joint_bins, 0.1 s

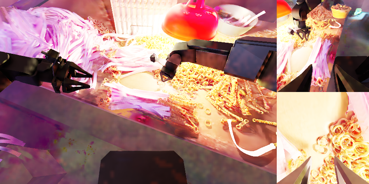R joints -62 23 91 -60 -67 24 58, 612 -114 56, 0 15 -99, 90 -43 -6, 41. L joints 32 -55 -42 85 43 -71 0, 471 202 226, 0 -94 -34, -100 0 -1, 41. Torso joints 69. Base. Camera 219 27 578, 50 0 -86, -1 -100 0

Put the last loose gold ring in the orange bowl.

130 128 127 128 132 130 129 108 128 128 128 128 128 128 128 106 128 128 128 128
